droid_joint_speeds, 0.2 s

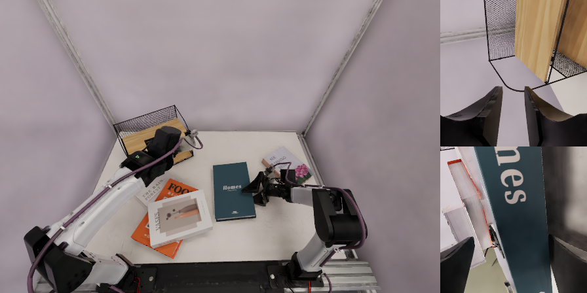R joints -1 100 40 5 -59 40, 304 -155 55, 31 85 -43, -15 -41 -90, 81. L joints -32 85 84 -34 -42 56, 391 222 308, 86 24 -46, -39 -28 -88, 28. Camera -68 1 836, 64 -4 -77, -2 -100 3

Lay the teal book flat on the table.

[-0.02, -0.11, 0.15, -0.57, 0.24, -0.26, 0.06, 0.00, 0.00, 0.00, 0.00, 0.00, 0.00, 0.69]
